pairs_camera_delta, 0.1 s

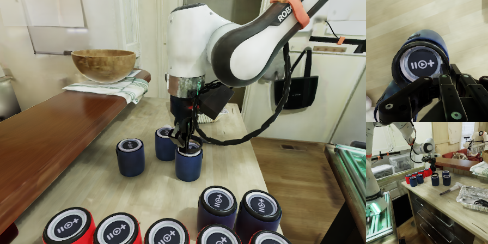R 4 72 559, -1 86 51, -46 45 -77, 6. Camera 440, 4 -89 -45

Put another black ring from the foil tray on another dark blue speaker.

position x=+0 y=+9 z=+4 rotation rx=+0.8 ry=+0.1 rz=+0.0 grip=-6
